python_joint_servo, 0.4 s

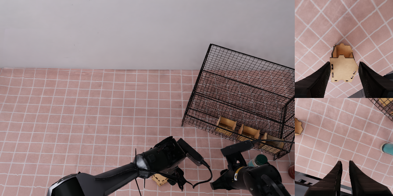R joints 17 59 -36 0 57 0, 179 -235 129, 19 6 -98, 32 -95 0, 13. L joints -60 117 -91 -2 67 -15, 206 -53 76, -1 2 -100, -70 -71 -1, 50. Camera 18 8 939, 47 0 -88, 0 -100 1
right.servo_j([0.296, 1.037, -0.625, -0.009, 0.994, -0.005])
right.gripper.move(0.013)
left.servo_j([-1.042, 2.036, -1.584, -0.028, 1.171, -0.256])
left.gripper.move(0.050)

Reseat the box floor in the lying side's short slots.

right.gripper.move(0.014)
left.servo_j([-1.041, 2.031, -1.566, -0.029, 1.147, -0.255])
left.gripper.move(0.040)
